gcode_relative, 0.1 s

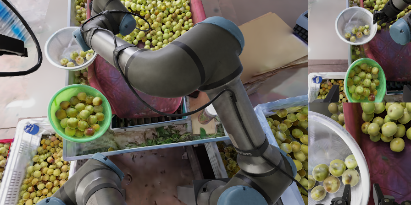R 725 226 201, 6 36 -93, 8 -93 -36, 35. L 377 310 562, 47 -2 -88, 0 -100 3, 88. Camera 79 -21 915, 40 -2 -92, -6 -100 0

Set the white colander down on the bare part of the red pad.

T1 G91 G1 X-0.1 Y2.8 Z-6.4 A0.0 B0.0 C0.0 S35.0
